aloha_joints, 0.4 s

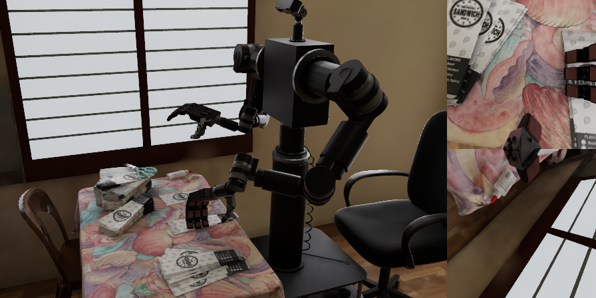R joints 95 -78 -132 -109 -90 86 63, 353 -473 239, 93 1 -38, 1 -100 0, 117, tips -37 84 168, 68 210 227, 65 238 202, 65 258 170. L joints 45 75 138 72 95 53 64, 431 172 52, -64 -32 -69, -76 37 53, 90, tips -29 -94 162, 5 -187 192, -1 -211 167, -2 -232 139. Camera 947 1677 957, -32 -88 -34, -94 34 0
[0.779, 1.308, 2.411, 1.254, 1.664, 0.927, 1.109, 0.74, -0.029, -0.094, 0.162, 0.005, -0.187, 0.192, -0.001, -0.211, 0.167, -0.002, -0.232, 0.139, 1.659, -1.366, -2.312, -1.895, -1.579, 1.507, 1.095, 1.00, -0.037, 0.084, 0.168, 0.068, 0.210, 0.227, 0.065, 0.238, 0.202, 0.065, 0.258, 0.170]

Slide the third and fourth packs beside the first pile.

[0.781, 1.357, 2.425, 1.241, 1.717, 0.900, 1.069, 0.74, -0.030, -0.094, 0.162, 0.005, -0.187, 0.192, 0.000, -0.211, 0.167, -0.002, -0.231, 0.139, 1.659, -1.366, -2.312, -1.895, -1.579, 1.507, 1.095, 1.00, -0.037, 0.085, 0.167, 0.068, 0.210, 0.227, 0.065, 0.238, 0.202, 0.065, 0.257, 0.170]
